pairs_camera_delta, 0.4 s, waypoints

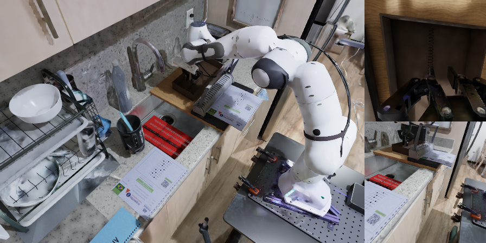R 45 -241 1304, -8 60 80, -81 -51 30, 28. Camera 1074, 0 -64 -77

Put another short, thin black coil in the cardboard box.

position x=-31 y=+66 z=-101 rotation rx=-1.1 ry=+1.2 rz=-0.8 grip=-1
